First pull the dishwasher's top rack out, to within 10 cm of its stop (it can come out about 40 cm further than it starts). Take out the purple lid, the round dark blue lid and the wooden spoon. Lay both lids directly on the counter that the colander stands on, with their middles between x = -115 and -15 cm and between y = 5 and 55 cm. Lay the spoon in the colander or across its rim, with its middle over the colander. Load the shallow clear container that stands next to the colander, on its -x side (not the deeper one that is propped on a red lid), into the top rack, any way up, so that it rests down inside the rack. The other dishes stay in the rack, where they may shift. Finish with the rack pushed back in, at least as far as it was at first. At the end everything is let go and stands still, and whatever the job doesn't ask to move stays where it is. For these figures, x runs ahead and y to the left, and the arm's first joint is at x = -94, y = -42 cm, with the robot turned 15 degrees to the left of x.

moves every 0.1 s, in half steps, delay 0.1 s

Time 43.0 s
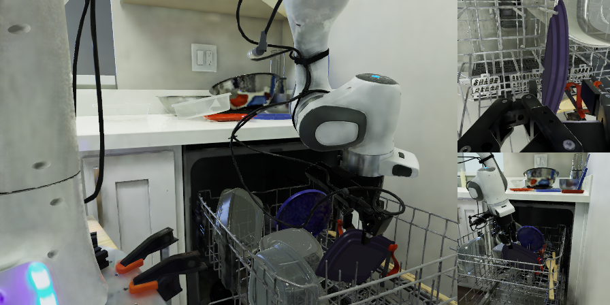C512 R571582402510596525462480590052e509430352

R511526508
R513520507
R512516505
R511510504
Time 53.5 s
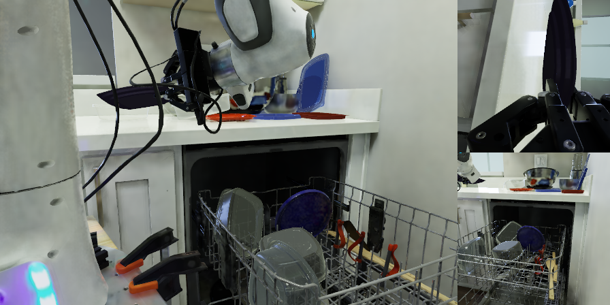C512 R455502418417525550482403517013e458393330

R425508511511510495490
R443508511508508494490
R440508510508508494490
R438506511509510496490
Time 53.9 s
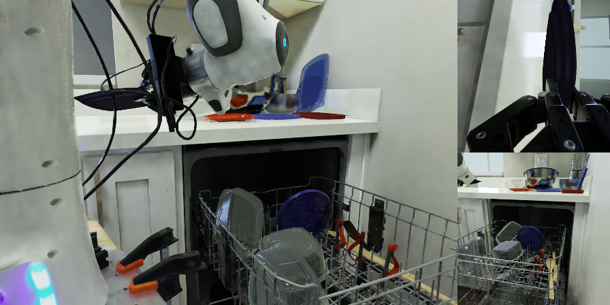C512 R445504417417523550483403516013e454392329

R428508512510510497490
R445508512509510496490
R443514515508508494490
R440516519508508494490
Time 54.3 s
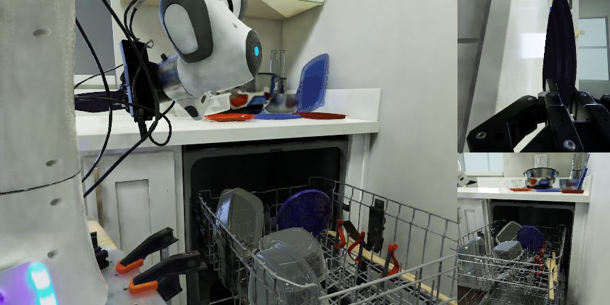C512 R433506416417521551485402515013e449392328

R453514522508508494490
R454518525508508494490
R460522531509508496490
R459530539509508496490
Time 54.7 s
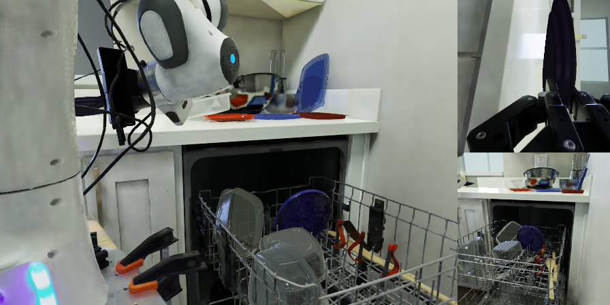C512 R424508416417521552484402514013e448392329

R457538544507508496490
R458542546506508499490
R460544549506508499490
R476534546501506493514
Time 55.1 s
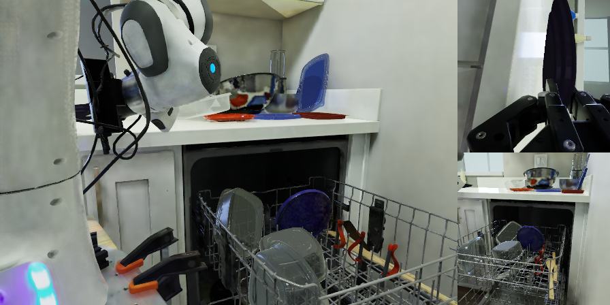C512 R416513418417521552484402513013e449393332

R490526543496506484505
R503516537491506473511
R507510532485506465500
R513500525480506461510
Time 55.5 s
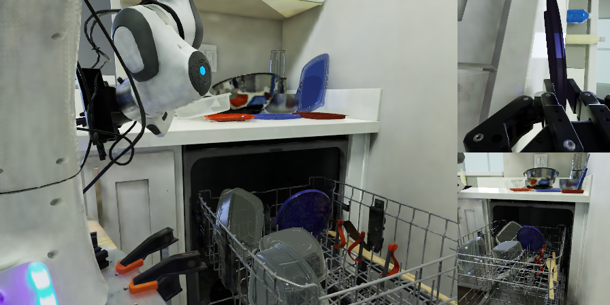C512 R415519420419531550475405519024e448393332

R516492519478506457505
R528486506484506463508
R537486493487504469500
R552484478490504476511
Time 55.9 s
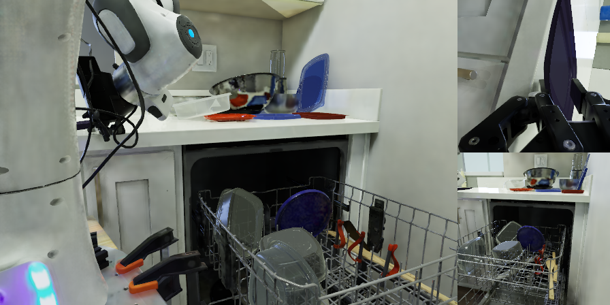C512 R417519420427550546459413528034e439392323

R557486471493504481507
R551486477496506487505
R561466474496506488509
R571448467496504488509
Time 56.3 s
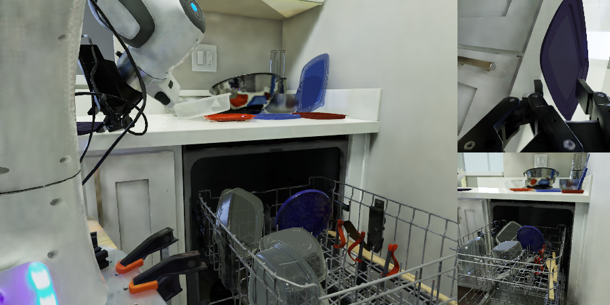C512 R424518415431557544453418533042e433393315

R555450477500504491508
R537460488502504495500
R515474495
R506484499
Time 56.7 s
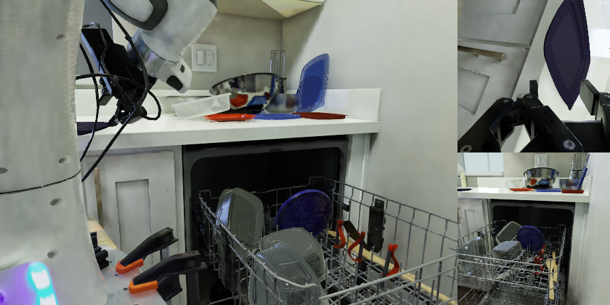C512 R430514412433560544450420534050e428394308

R506488504
R505490506
R505490506
R505494506
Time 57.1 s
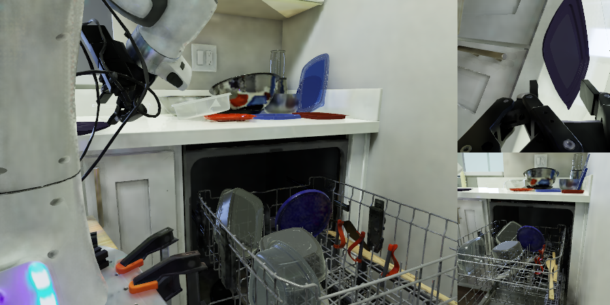C512 R431513412434560544450420534050e427395306

R503496505
R500498504
R499498503
hold
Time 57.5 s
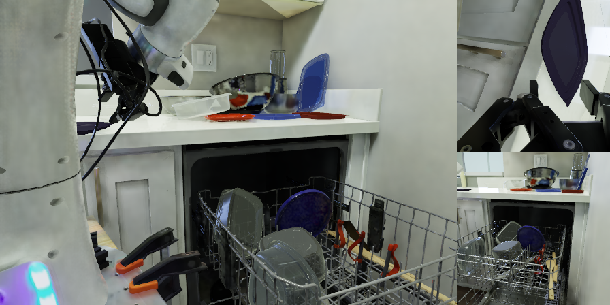C512 R431512412434560545450420534050e426395306

hold
hold
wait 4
R530500503499504498500
R561500505496508496500
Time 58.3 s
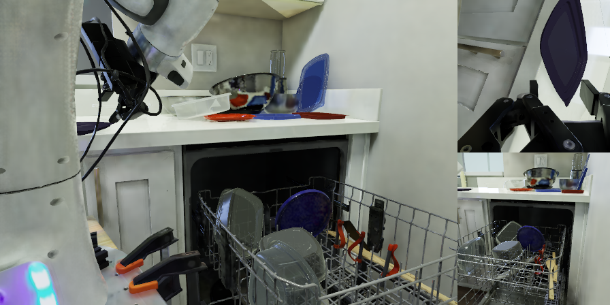C512 R431512412434560545450420534050e426395306

R556498505497508495500
R569496508497508495500
R576498509496508496500
R590498511496510496500
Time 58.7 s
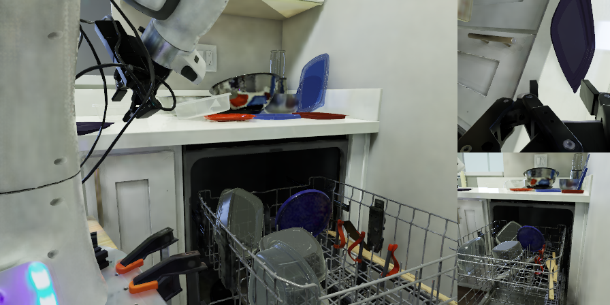C512 R441511412438564545448423538050e426395308

R573500512496510497500
R576504513495510498500
R580506512494510496500
R594506513493510495500
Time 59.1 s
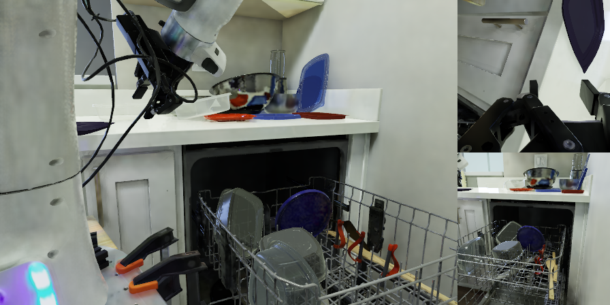C512 R453510413442567547448426542050e427394311

R577508515496508496500
R581510515496510496500
R586514515493510495500
R598514516493512495500
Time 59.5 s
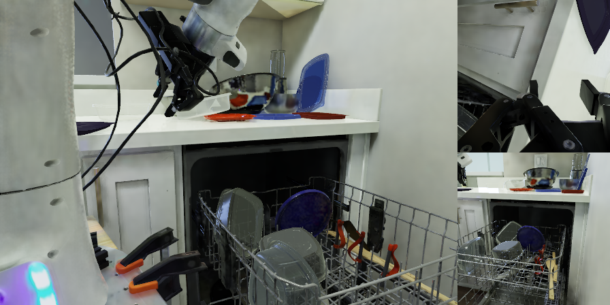C512 R463509414446569548448428546050e430393314

R580514516494510496500
R581520518496512496500
R586526520492512493500
R595528520491514491500
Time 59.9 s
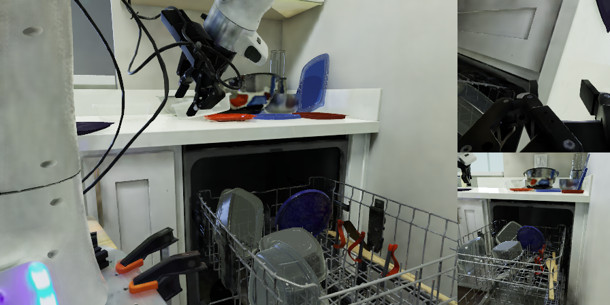C512 R475510415451573548448431551050e435392318

R579526519493512495500
R580530520493514495500
R585538522492516493500
R594544522490518489500
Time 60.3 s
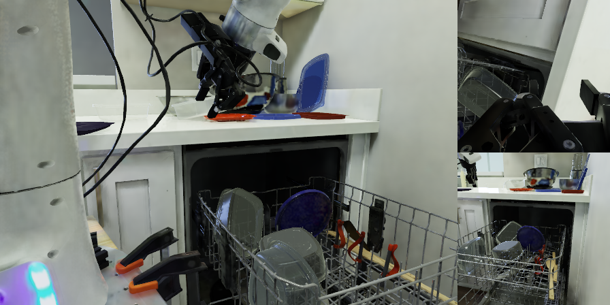C512 R488512417459577549450436558050e441392322

R575538520492514493500
R575544520491516491500
R581552522490518489500
R589558525489520487500
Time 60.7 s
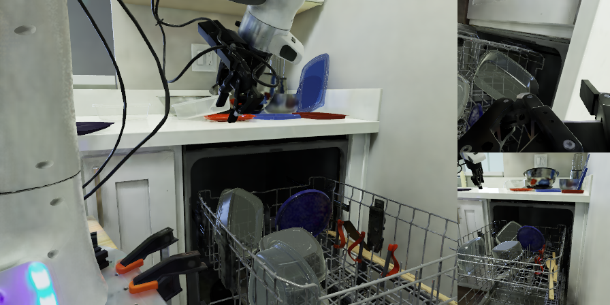C512 R499515419467581549452441565050e448392326

R569552521491516491500
R568558524489516492500
R573564526488520490500
R581570529487524487500
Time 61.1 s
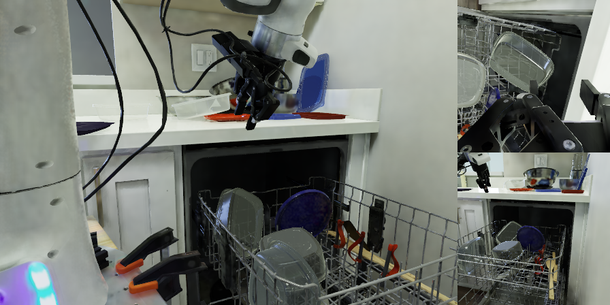C512 R510520421476585548455447572050e455393330

R562562525490518489500
R563568527488518490500
R565572528487520488500
R575578529487524487500
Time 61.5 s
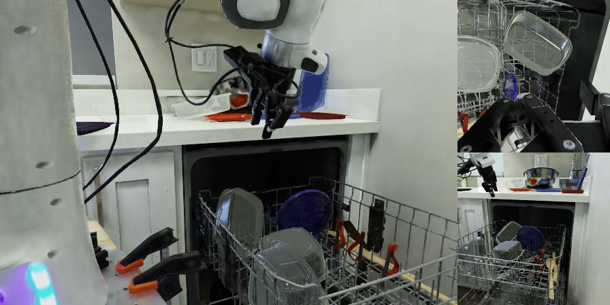C512 R520526424486588545460453579050e463395335

R555570526490518489500
R555574529490520489500
R561578528489522487500
R571582529487524487500
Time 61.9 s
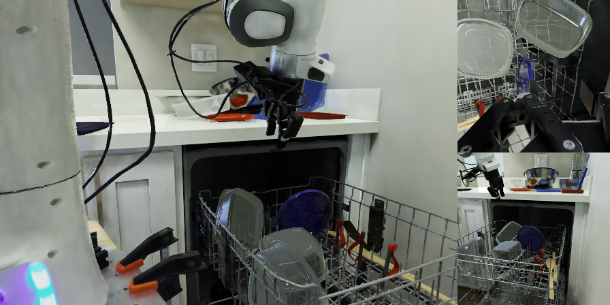C512 R529533428496591542466459585050e471398340

R555572524488518490500
R554580527490516489500
R556586528490516489500
R561594532490516489500
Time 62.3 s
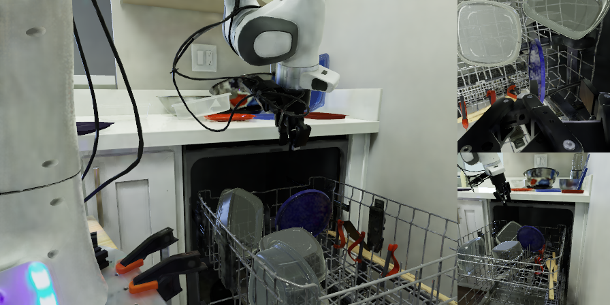C512 R538540431505592538473465589050e478403347

R548582525491512491500
R542588530494508492500
R537588529495504494500
R533588530495502494500
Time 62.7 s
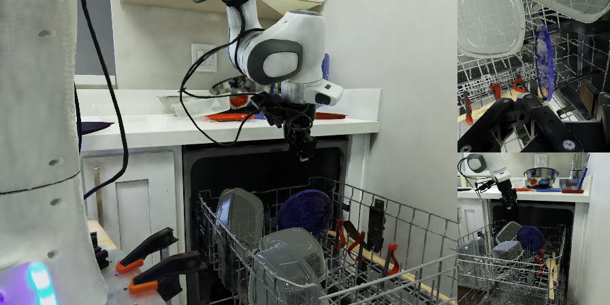C512 R544548436509593536477467592050e484410354

R530584525496502496500
R526574521496502496500
R520566517496500496500
R515558513496500496500
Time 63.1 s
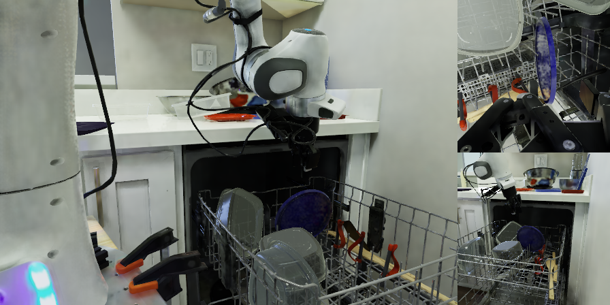C512 R547554439509593535478467592050e488415359

R511554508495500494500
R510550506495500494500
R508550503495500494500
R506550504496498496500
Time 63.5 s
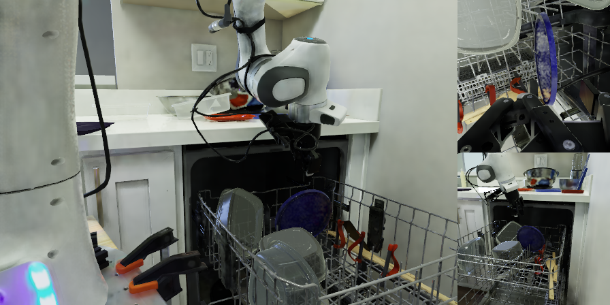C512 R549558442509593535478467592050e490418361

R507550501496498496500
R506546499496498496500
R504540496496498496500
R501536493496498496500
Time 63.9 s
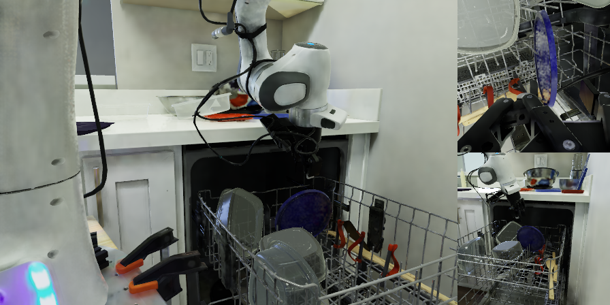C512 R550560443509593535478467592050e492421363

R500532491495498494500
R499532489495498494500
R499532489495498494500
R497530490496500496500
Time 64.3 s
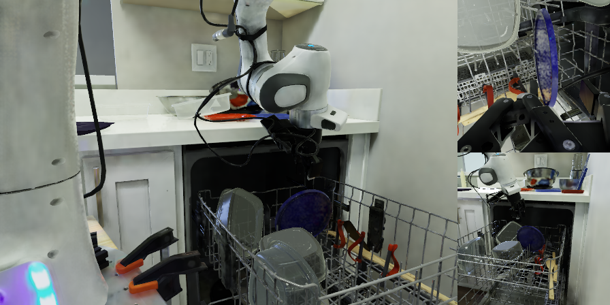C512 R551562443510593535478468592050e492422364

R497522495
R498510496
hold
R503494501
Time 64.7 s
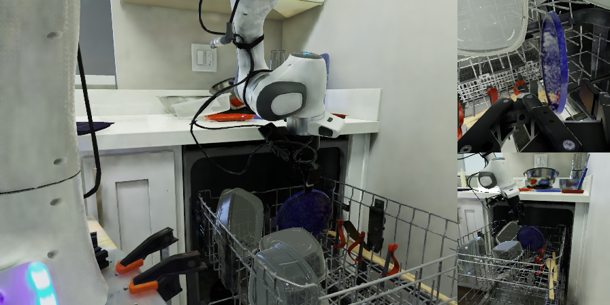C512 R550565442511594533477470593050e492423365

R503492501
R500494500
R497496499
R496496497
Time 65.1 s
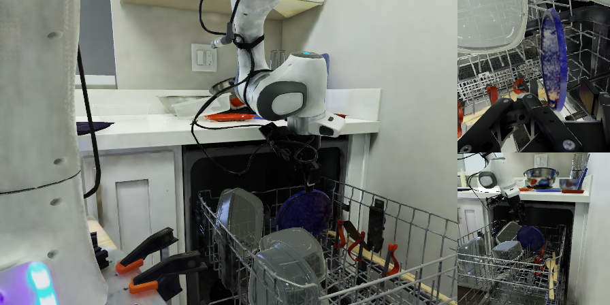C512 R551565442512594533477470593050e491424366

R495496498
R495496498
R495496498
R495496498
R500514509498498501500
R504532521493496499500
R508548530490494498500
R512558537489494496500
R513562536491494496500
R517560529492496497500
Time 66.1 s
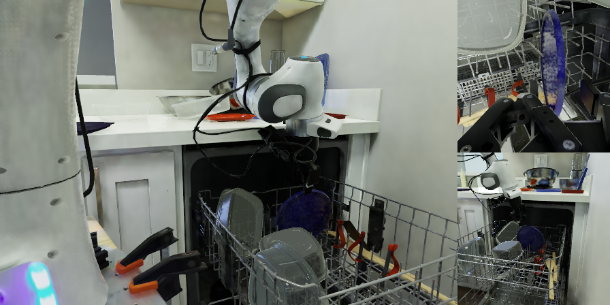C512 R550569446512595530475474593050e490427370

R519552524493496499500
R519544520495496498500
R518536518495496498500
R513534518495496498500
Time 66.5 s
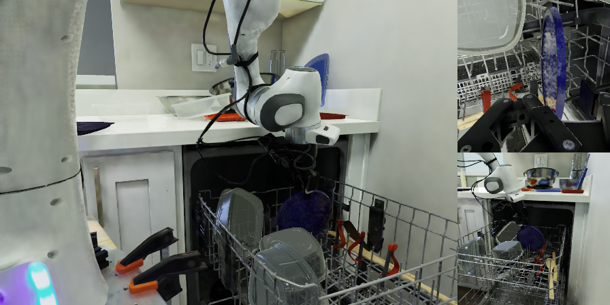C512 R552573448512595528474476593050e490431374

R511534517495496498500
R511536517495496498500
R509534513
R509528509
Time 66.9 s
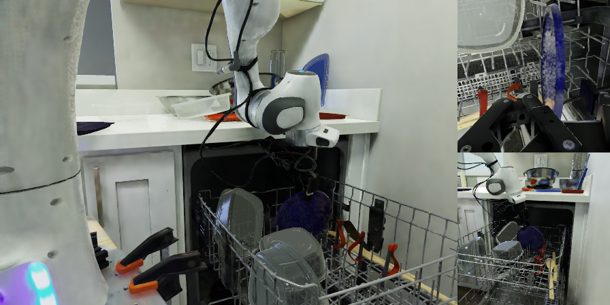C512 R552575450512596527473477593050e490434376

R507524505
R506520504
R506518504
R506518504
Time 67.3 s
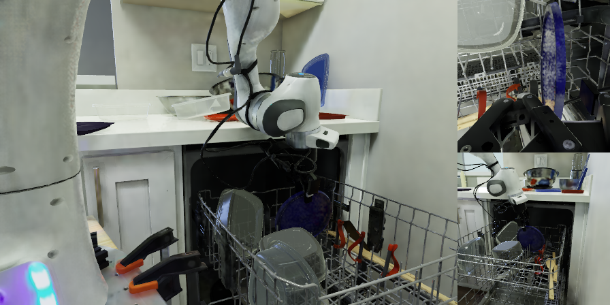C512 R553576450513596526472478593050e490435377

R506516504
R504512503
R501508502
hold
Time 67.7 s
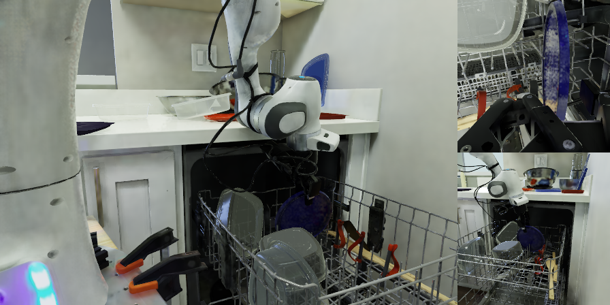C512 R553579451513596525472479594050e490437377

hold
R500496500
R499496498
R499496498
R499496498
R499496498
R499496498
R499496498
R497496499
R497498499500500500460
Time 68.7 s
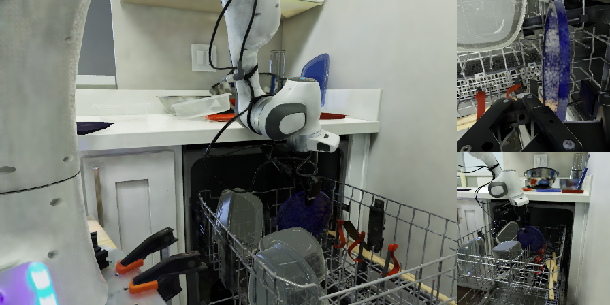C512 R554579451513596526472479594050e490437378

R497498499500500500460
R497496499500500500460
R499498498500500500462
R498498496500500500471
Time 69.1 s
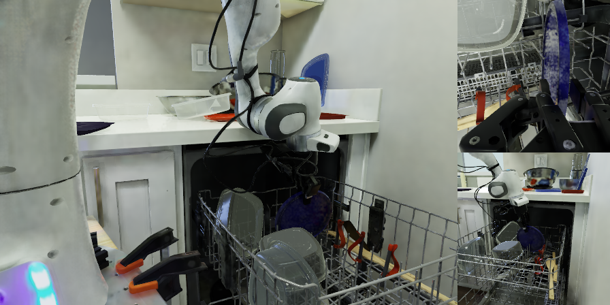C512 R553579451513596526472479594019e490437378

R498498496500500500481
R498498496500500500490
R498498496500500500490
R498498496500500500490
R498498496
R498498496
hold
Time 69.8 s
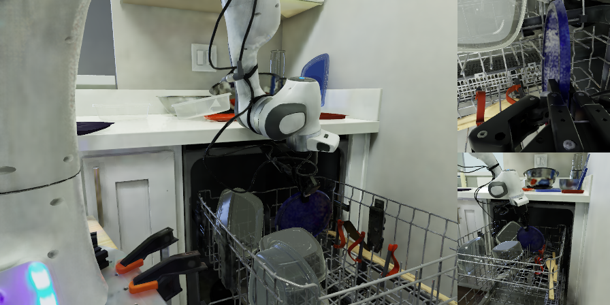C512 R553579451513596526472479594010e490437378

hold
R501476493
R503452487
R505416479
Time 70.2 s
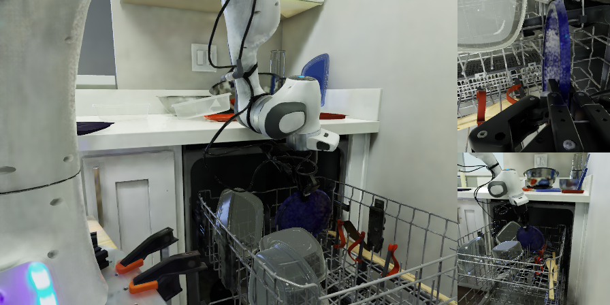C512 R553577450513596526472479594010e489434376

R504386473
R503366465
R500358460
R497360450501502502490
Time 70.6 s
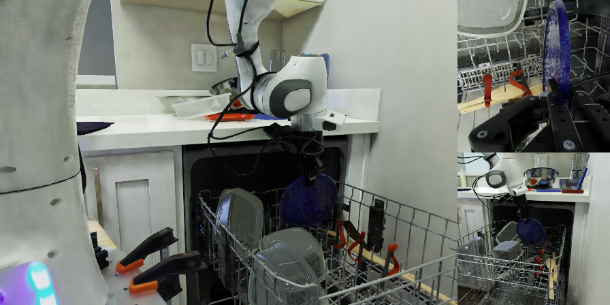C512 R556560447513596526472479593010e486424370

R497366441502502504490
R497380432504504504490
R501388426506504504490
R503408434506502504490
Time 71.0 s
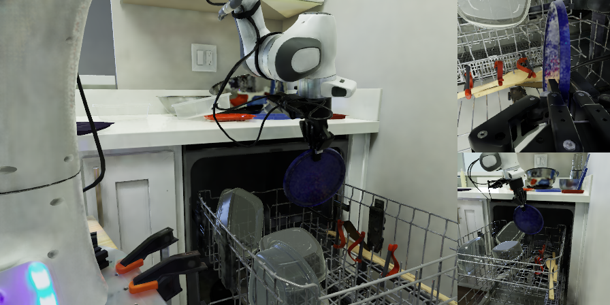C512 R557541438513595527475477594010e480411360

R504424445508500503490
R504450467505498502490
R501472488
R501488502
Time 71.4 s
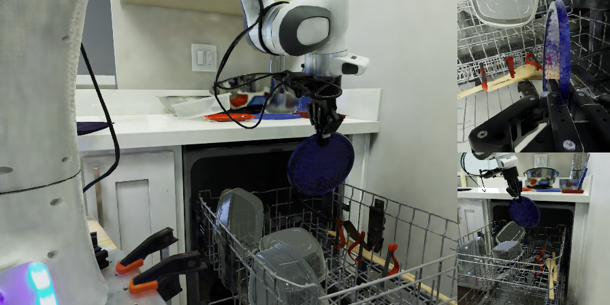C512 R557532430512595529477475594010e477405352

R503496510502494499490
R506498513504494498490
R507496514504494498490
R507496514
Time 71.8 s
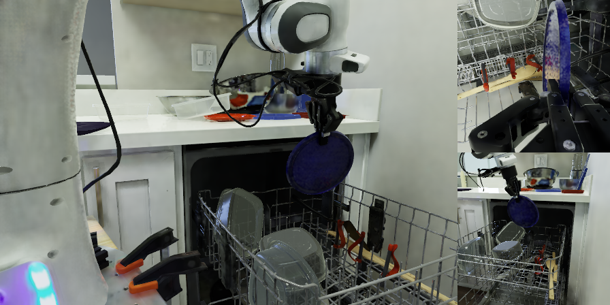C512 R556532429512595529475475594010e476404351

R509496513
R510496511
R508498507
R507502505
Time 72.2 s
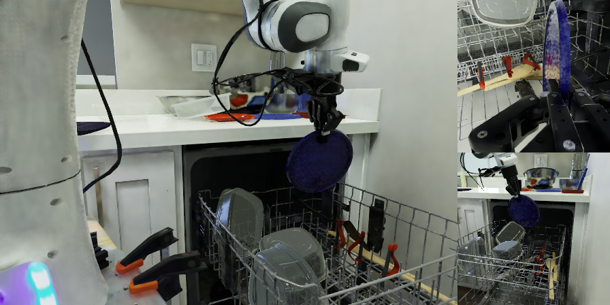C512 R557531431512595530474474593010e477404351

R504504503
R501506502
R501506502
R503506501
R503504501
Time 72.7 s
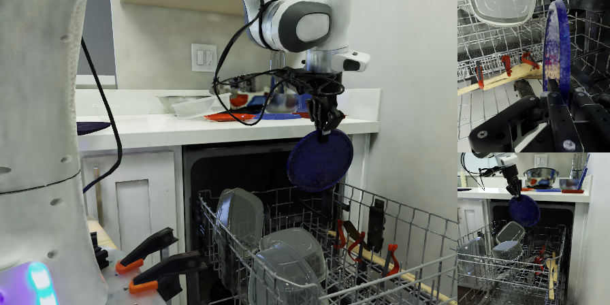C512 R557531431512595530474473593010e477404351

R503504501
hold
hold
hold
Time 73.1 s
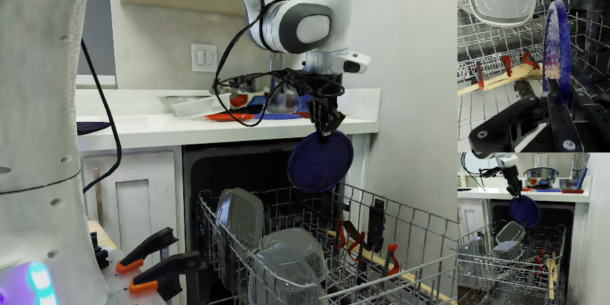C512 R557532431511595530474473593010e477405351

hold
R493486490507498505490
R487474482514494511490
R476454465524486517490
R467436452531480522490
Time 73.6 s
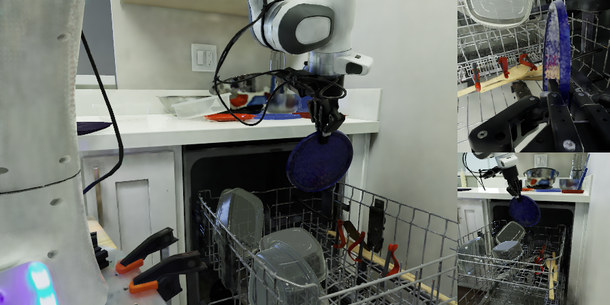C512 R557532431507593536474467591010e478404349

R458420443535478525490
R448412437538476526490
R440412438538476526490
R435416441537476524490
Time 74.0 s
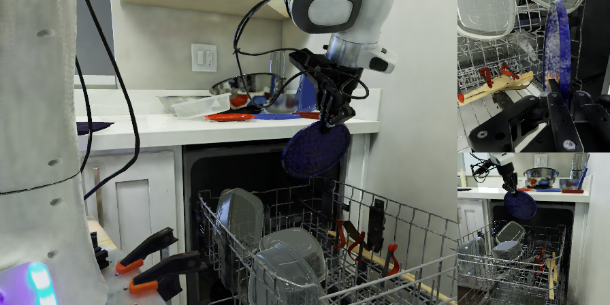C512 R554522423490584553471447579010e477400340

R427422445537476524490
R424426446538478526490
R413430452539478525490
R404434456539480525490
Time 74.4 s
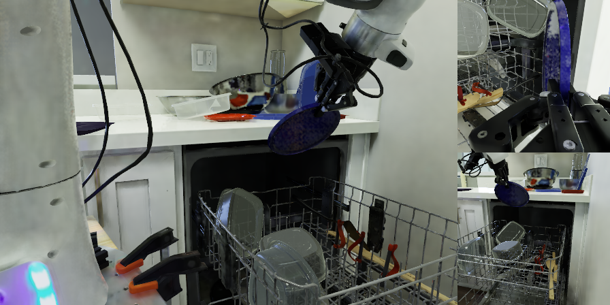C512 R546511417473570566470428563010e475397333

R394444471536484522490
R385452481530488521490
R385460489527490518490
R382466497521492516490
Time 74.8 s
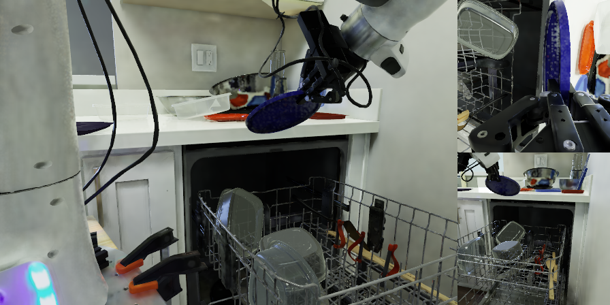C512 R534505415460553575474415546010e473396330

R384472500520494513490
R381476504517496512490
R405480503512496510490
R402482505512496510490
